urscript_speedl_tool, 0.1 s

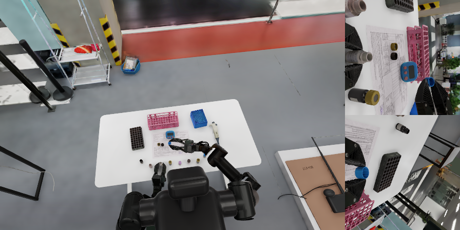R -51 1250 565, -92 28 28, 9 -54 84, 20. L -120 1349 448, 6 31 95, 100 0 -7, 21. Camera 1366, -2 84 54, 100 3 0

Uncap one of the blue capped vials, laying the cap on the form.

speedl(in_tool([-0.099, -0.004, 0.053, -0.04, -0.17, 0.52]), a=5) # right
rq_move(235) # right
speedl(in_tool([-0.006, 0.002, -0.001, 0.00, 0.00, 0.00]), a=5) # left
rq_move(160) # left
